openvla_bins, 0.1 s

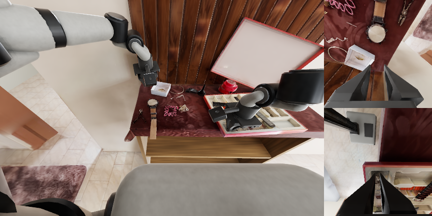R 266 78 425, -1 70 71, -8 -71 70, 10. L -66 -118 522, 0 59 81, -97 21 -16, 34. Base. Camera 374, 1 -70 -72

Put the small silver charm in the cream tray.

128 128 128 128 128 128 22 128 128 128 128 128 128 96 128 128 128
